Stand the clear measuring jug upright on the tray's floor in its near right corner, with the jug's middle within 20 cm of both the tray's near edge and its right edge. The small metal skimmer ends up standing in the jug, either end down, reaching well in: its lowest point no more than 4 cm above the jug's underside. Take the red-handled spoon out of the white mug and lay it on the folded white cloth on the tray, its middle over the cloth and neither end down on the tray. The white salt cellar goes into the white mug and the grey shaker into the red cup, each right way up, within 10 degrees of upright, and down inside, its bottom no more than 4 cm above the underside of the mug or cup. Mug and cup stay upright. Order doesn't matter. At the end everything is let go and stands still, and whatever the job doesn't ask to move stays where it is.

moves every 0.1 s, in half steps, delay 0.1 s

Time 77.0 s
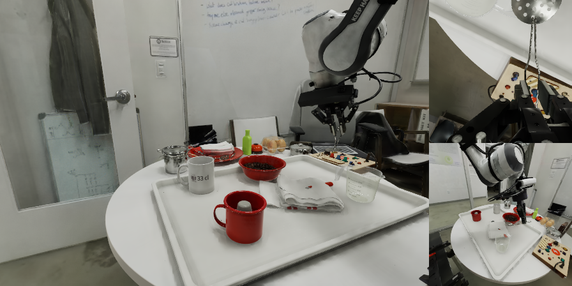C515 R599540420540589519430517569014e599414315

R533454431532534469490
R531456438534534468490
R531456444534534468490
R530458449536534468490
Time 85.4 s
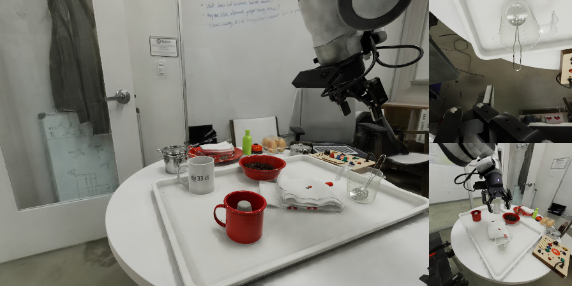C515 R594525389550586511479499598085e615404296

hold
hold
hold
hold
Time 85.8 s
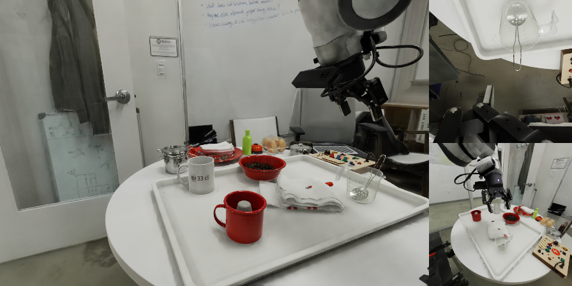C515 R594525389550586511479499598085e615404296

done
